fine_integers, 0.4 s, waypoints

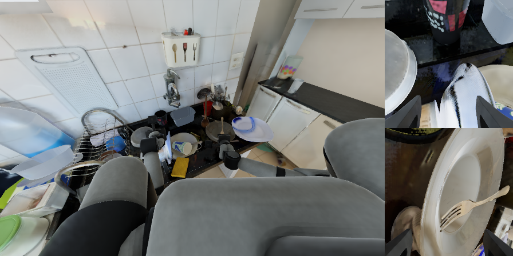R 497 -110 45, 82 -5 -57, 57 -3 82, 59. L 503 276 127, 81 12 -57, 15 -99 1, 45. Base. Camera 62 59 609, 70 2 -72, -1 -100 -4
49737,-11028,4521,16741,15885,8309,5883,50275,27584,12690,-27223,-2197,-14234,4536,0,0,0

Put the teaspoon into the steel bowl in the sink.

50047,-10990,4244,16840,15958,8323,5970,50343,27503,12665,-27413,-2142,-14172,4595,0,0,-6
